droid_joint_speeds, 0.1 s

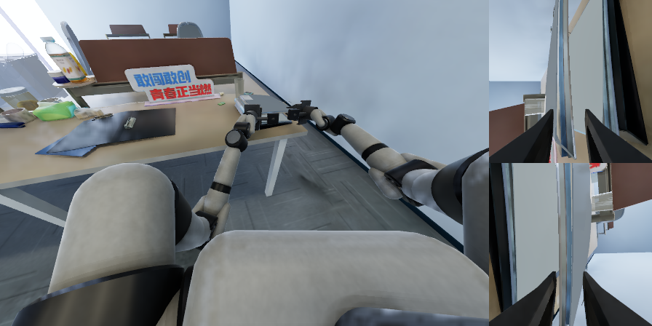R joints -36 32 -19 -74 -32 -28 -21, 721 -155 76, 75 61 -25, 31 0 95, 24. L joints -4 -1 -18 -117 -80 4 -48, 667 -1 81, 88 -37 -29, -33 -3 -94, 30. Torso joints 409. Base. Camera 64 62 383, 69 0 -72, 0 -100 0

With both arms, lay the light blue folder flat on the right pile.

[0.27, 0.30, -0.01, -0.37, 0.09, 0.12, 0.00, 0.72, 0.12, 0.08, -0.07, -0.15, -0.05, 0.07, -0.05, 0.65, 0.000, 0.000, 0.000, 0.00]
